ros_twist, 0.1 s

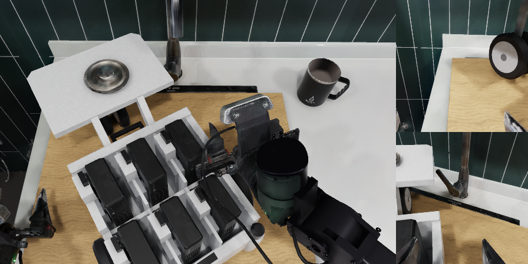R 313 -106 269, 89 32 -32, 34 -94 4, 55. L 252 294 104, 100 -5 -6, -4 -100 6, 88. Camera 7 -26 753, 51 -5 -86, -3 -100 4

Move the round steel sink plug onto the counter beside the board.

right_twist: {linear: {x: 0.038, y: 0.102, z: 0.015}, angular: {x: -0.04, y: 0.08, z: 0.13}}
right_gripper: {position: 0.054}
left_twist: {linear: {x: 0.000, y: 0.000, z: 0.000}, angular: {x: 0.00, y: 0.00, z: 0.00}}
left_gripper: {position: 0.088}
